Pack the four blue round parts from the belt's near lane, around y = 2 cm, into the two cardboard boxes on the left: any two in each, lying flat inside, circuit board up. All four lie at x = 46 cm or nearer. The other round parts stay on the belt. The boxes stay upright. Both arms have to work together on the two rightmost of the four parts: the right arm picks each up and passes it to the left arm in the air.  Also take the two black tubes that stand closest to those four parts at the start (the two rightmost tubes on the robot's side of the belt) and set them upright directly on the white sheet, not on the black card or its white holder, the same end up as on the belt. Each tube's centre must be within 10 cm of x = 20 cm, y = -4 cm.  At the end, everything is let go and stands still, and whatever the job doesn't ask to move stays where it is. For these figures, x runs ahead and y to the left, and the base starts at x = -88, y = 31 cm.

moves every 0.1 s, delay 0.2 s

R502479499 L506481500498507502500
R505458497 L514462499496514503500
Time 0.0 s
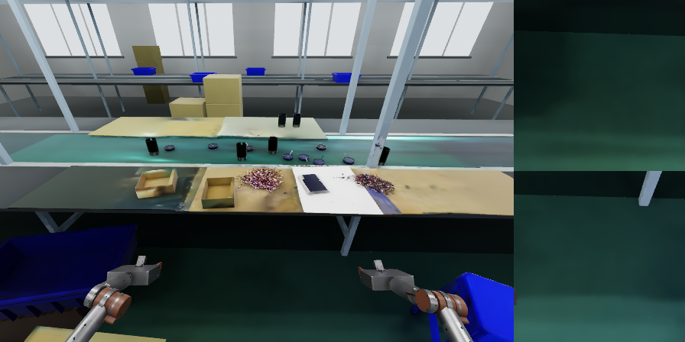C531 R615699381500567574600499501072e620653250 L390696384502566575600497500072e381653253 E500532

R506451497501499500500 L515456500496516503500
R506451497 L516456500497516503500
R506451498501499500500 L515455501497516504500
R506451498 L515455501496516504500
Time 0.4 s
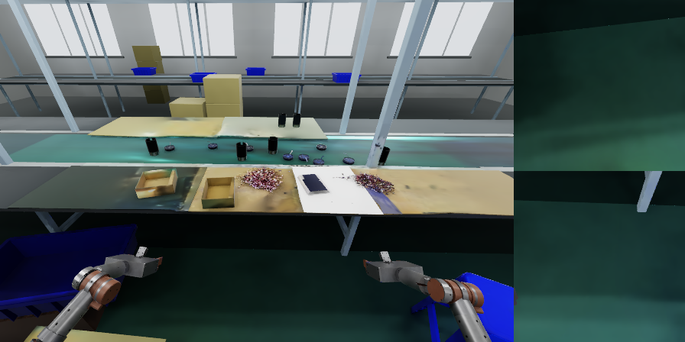C531 R616683380499568574600499503072e623653251 L395682383513571569598501481072e369650260 E500532

R507451498501499500500 L515455501496516503500
R506451498 L515455501497516503500
R507451499 L515455501497515503500
R508451500501499500500 L515455501496516504500
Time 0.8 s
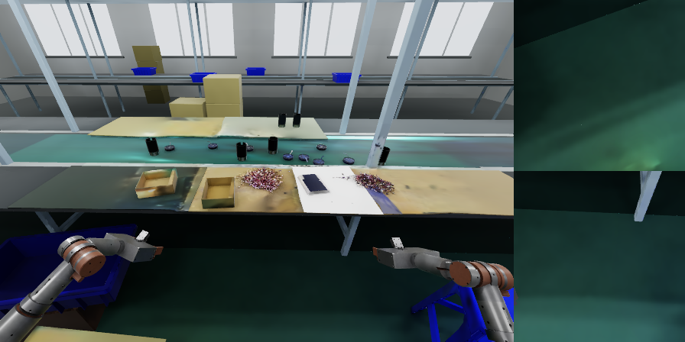C531 R618662378497568574600500504072e629651258 L401663383524577559591504458072e356641276 E500532

R510451503501497500500 L515455501497516504500
R511450504500496500500 L515452500497515503500
R513452506500492499500 L515454499496516503500
R516454510500489499500 L516454501496516503500
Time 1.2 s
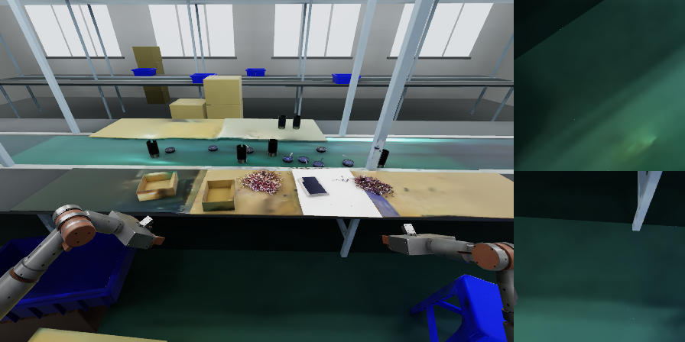C532 R623644377494568573600500507072e639646267 L409646381533581548578505438072e351628291 E500532

R519456512499487499500 L515454501496515503500
R519456513500485499500 L515453501496516503500
R520457515500485500500 L516454500496516503500
R522458517499485499500 L516454500497515503500e516461535
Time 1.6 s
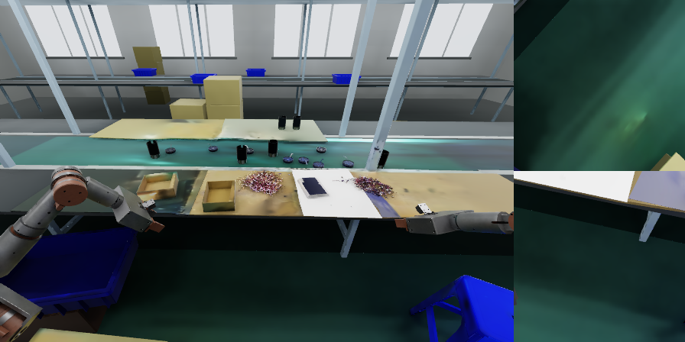C532 R627630380481569570597500526072e650639280 L413632380538586533561504421072e349617308 E500532

R522458517499485499500 L516454500496515503500
R521458516499484500500 L516454500496516503500
R512475510499491500500 L510473501498509501500
R504492503 L504492501
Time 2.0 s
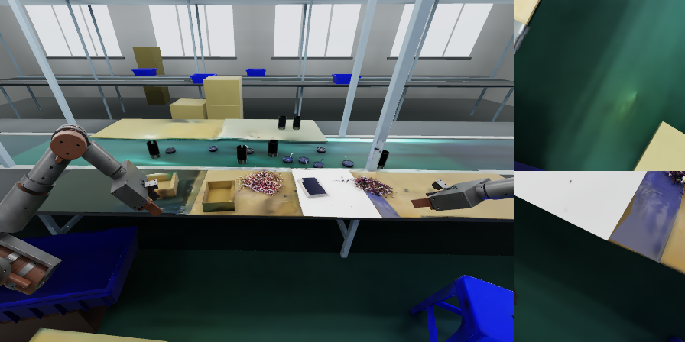C532 R637613386466570562587500549072e662623293 L419613379538591518541501409072e354601322 E500532

hold
hold
hold
hold
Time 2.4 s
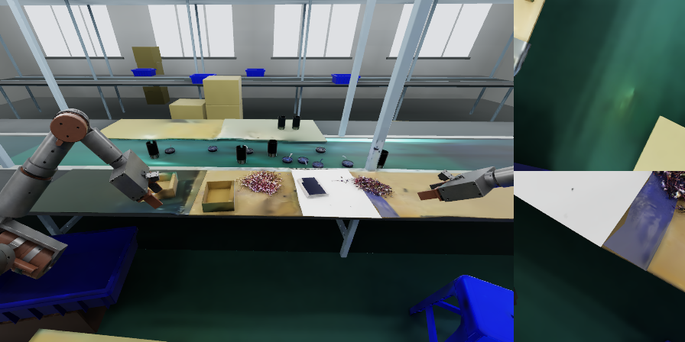C532 R639608388463571560585500553072e665617296 L420608380539591515536500407072e356595326 E500532

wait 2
Re511495492
Re522488484
Re525484482
Re526481481
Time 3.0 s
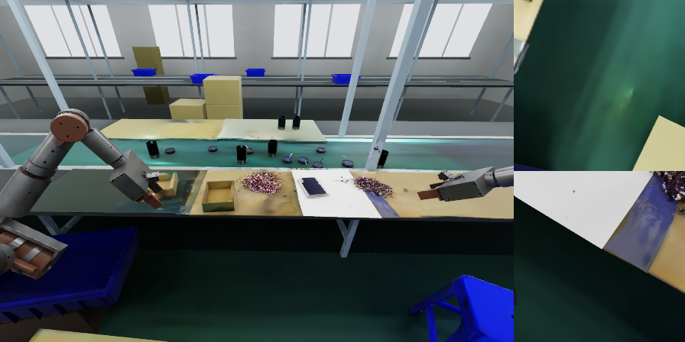C532 R639608388463570560585500553072e668615295 L420608380539591515536500407072e356595326 E500532

Re528477480
Re529473479
R498501500e530469478
R497501500e529466479
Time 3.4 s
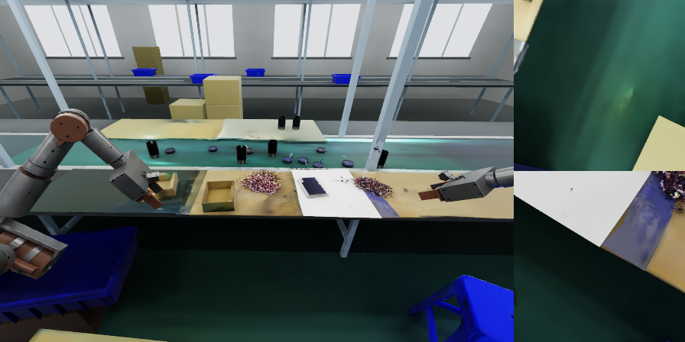C532 R639608388463571560585499553072e676609289 L420608380539591515536500407072e356595326 E500532

R497501499
R497501500
R496498502
R497498501
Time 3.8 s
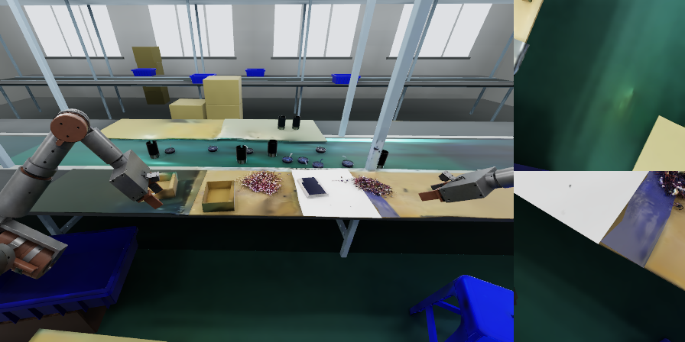C532 R640609387464571560585499553072e683602284 L420608380539591515536500407072e356595326 E500532

hold
hold
hold
hold
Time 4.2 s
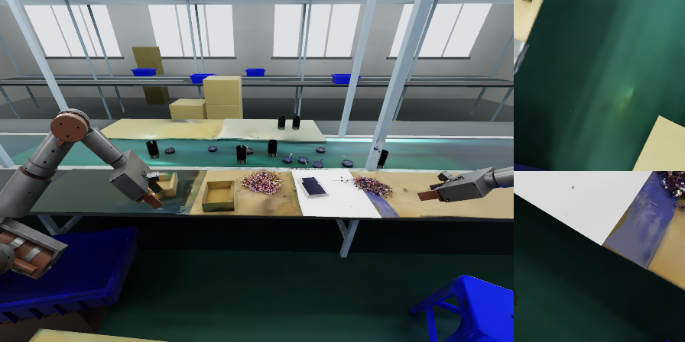C532 R639609388463571560585500553072e684600283 L420608380539591515536500407072e356595326 E500532

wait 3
B504497500
B508494500
B512492500
B515490500
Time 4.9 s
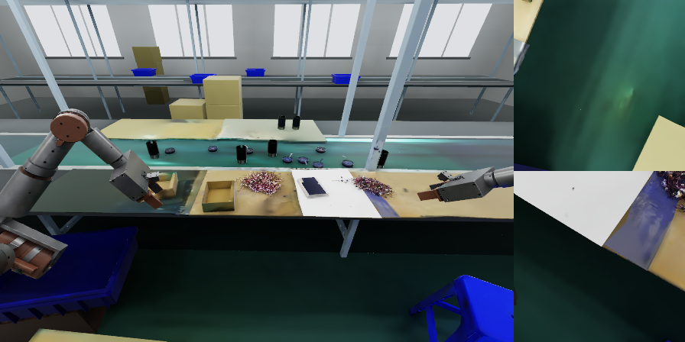C532 R639609388463571560585500553072e685599283 L420608380539591515536500407072e356595326 E500532

B516489501
B516489501
B516488501
B516488501
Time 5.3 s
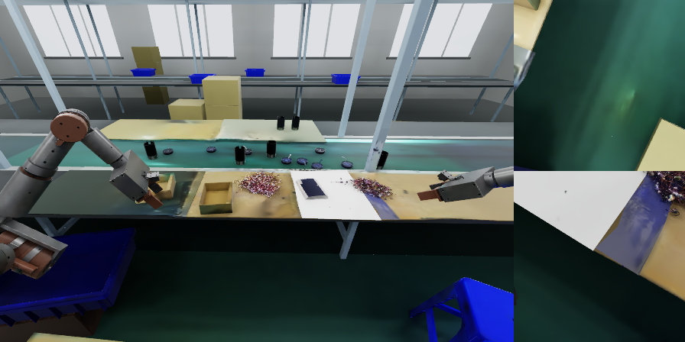C532 R643610390463571560585500552072e689601285 L425610383539591515535500406072e361596330 E500532

B516489501
B516489501
B516489501
B516489501
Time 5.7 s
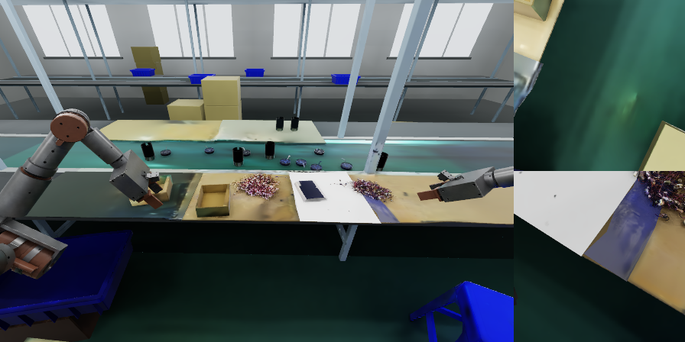C532 R638609390463571560585500552072e683600285 L420609384539591515535500406072e355596331 E500532

B516488501
B516488501
B516488501
B516489501
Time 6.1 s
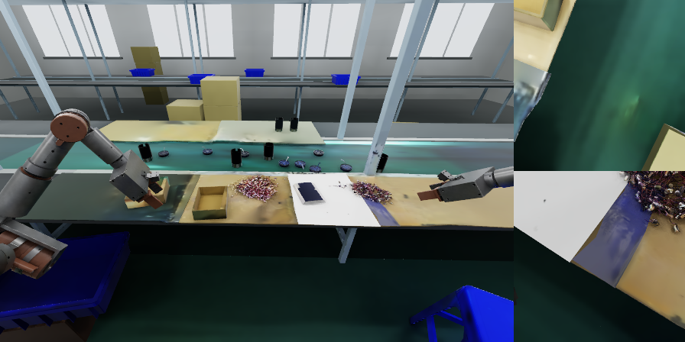C532 R641605392463571560585500553072e687595287 L423604384539591515536500407072e358591330 E500532

B516489501
B516489501
B516489501
B516489501
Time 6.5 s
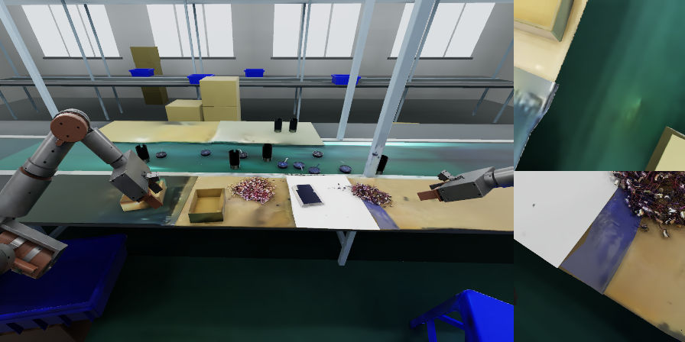C531 R642605385463571560585500552072e687596280 L424605379539591515535500406072e359592326 E500532

B516489501
B516488501
B516488501
B516488501
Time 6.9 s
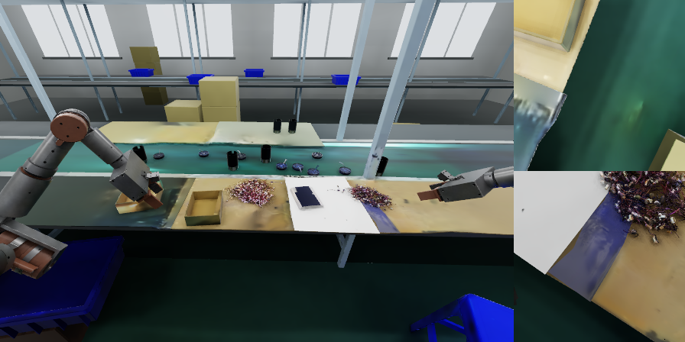C532 R643605385463571560585500552072e688596280 L425605379539591515535500406072e360591325 E500532

B516489501
B516489501
B516489501
B516489501
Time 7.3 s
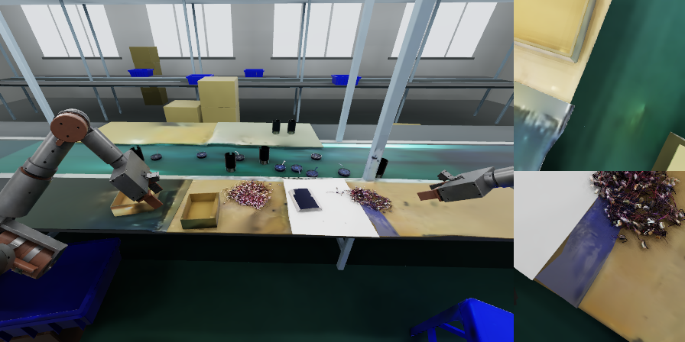C531 R637604388464571560585500552072e681595283 L418604382539591515535500406072e354590329 E500532

B516489501
B516488501
B516488501
B516488501
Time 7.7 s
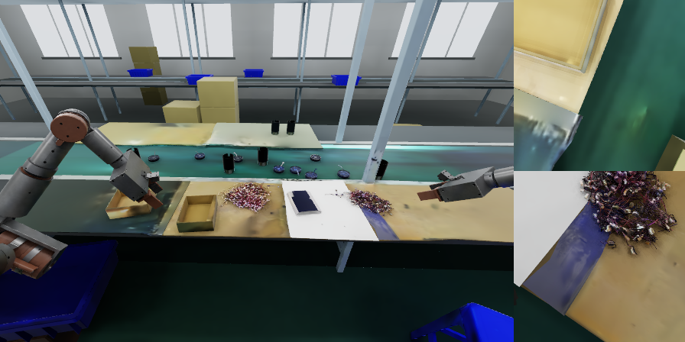C532 R645609390463571560585500553072e691599285 L427608382539591515536500407072e363595329 E500532

B516489501
B516489501
B516489501
B516489501
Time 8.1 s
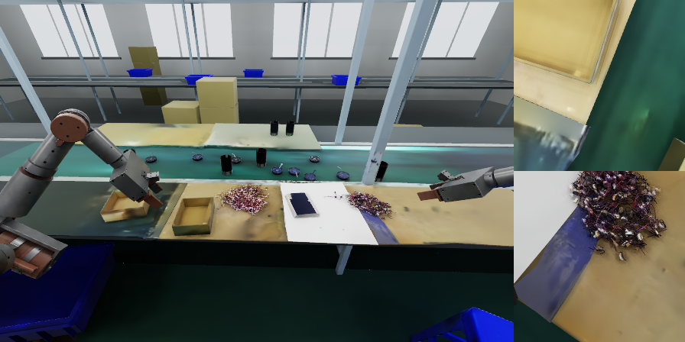C532 R642609392462571560584500554072e689600288 L424609383539591515537500407072e360595329 E500532

B516489501
B516488501
B516488501
B516488501
